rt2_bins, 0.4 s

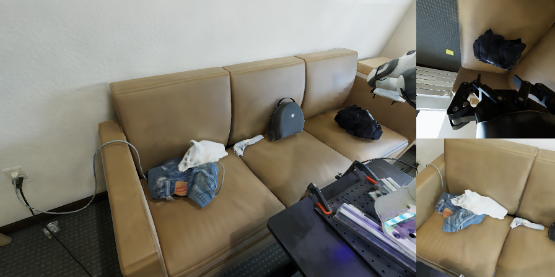R 433 -786 304, 13 -48 -87, 96 27 0, 89. Camera 43 607 835, 64 -38 -67, -46 -89 6

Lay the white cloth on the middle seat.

0 131 166 128 139 120 120 0
